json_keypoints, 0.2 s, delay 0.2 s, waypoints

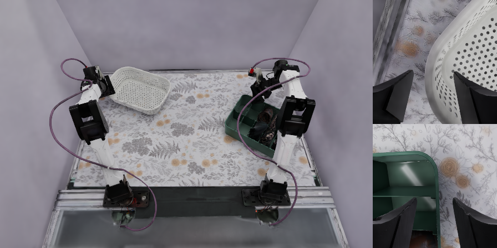R 480 -321 89, 27 53 -81, 81 -58 -11, 51. L 551 481 63, 65 19 -73, 34 -94 7, 60. Camera -191 22 943, 52 1 -85, -1 -100 -2
{"right": {"points": [448.1, -384.7, 185.8, 451.8, -301.0, 92.9, 509.0, -341.7, 85.4]}, "left": {"points": [472.9, 458.5, 150.7, 565.0, 443.5, 65.2, 537.4, 518.4, 59.8]}}

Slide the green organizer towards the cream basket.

{"right": {"points": [463.3, -367.2, 197.5, 466.4, -287.1, 101.6, 524.5, -325.7, 96.7]}, "left": {"points": [473.0, 457.8, 150.5, 565.2, 443.8, 65.2, 537.2, 518.1, 59.8]}}
